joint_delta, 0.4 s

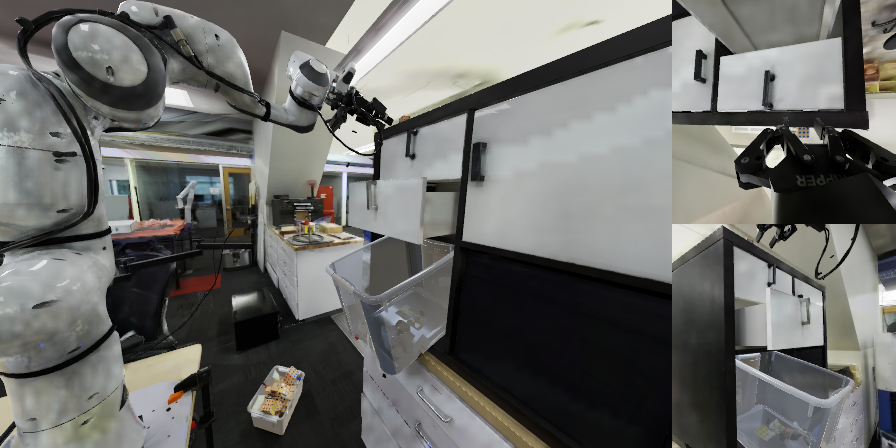R joints 10 3 2 -81 -41 142 45, 743 97 760, 89 -22 -40, 24 97 1, 50. Camera 228 -465 523, 49 86 -15, 87 -49 1

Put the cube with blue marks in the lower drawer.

R498547496561462529532501
